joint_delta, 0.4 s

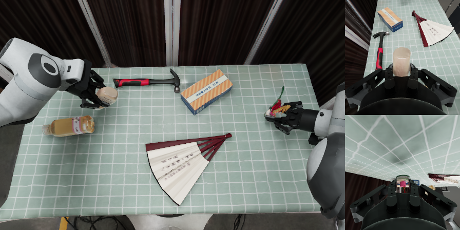R joints -5 32 -25 -121 81 112 -13, 552 -373 70, 42 69 -59, -86 51 -1, 33. L joints 37 23 -29 -120 -31 132 78, 572 238 126, 3 -56 -83, -100 1 -4, 43. Camera 186 -14 890, 39 1 -92, 3 -100 0

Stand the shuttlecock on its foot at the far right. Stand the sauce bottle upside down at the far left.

R484559516591596560590467 L597629501645451321576460
